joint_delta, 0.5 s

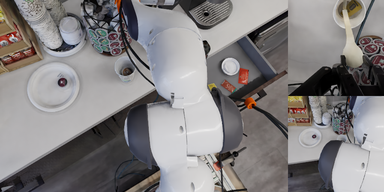R joints -18 23 -8 -91 9 120 -44, 643 -277 264, 13 2 -99, -25 97 -1, 33. Camera 163 25 1086, 23 -13 -96, -49 -87 0

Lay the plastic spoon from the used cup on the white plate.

R547374526328437589439498
